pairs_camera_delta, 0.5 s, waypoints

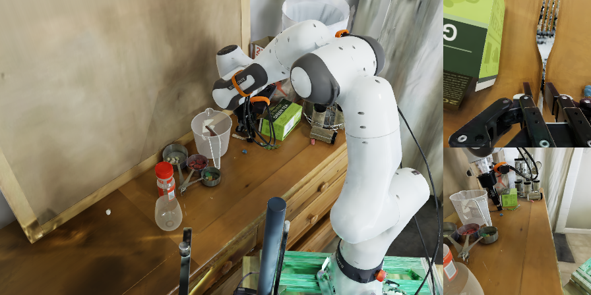R 101 -40 1557, 24 75 61, -39 65 -65, 23. Camera 1091, 0 -71 -71

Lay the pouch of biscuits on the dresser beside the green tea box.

position x=-6 y=-16 z=-27 rotation rx=-0.1 ry=+0.0 rz=+0.0 grip=-1
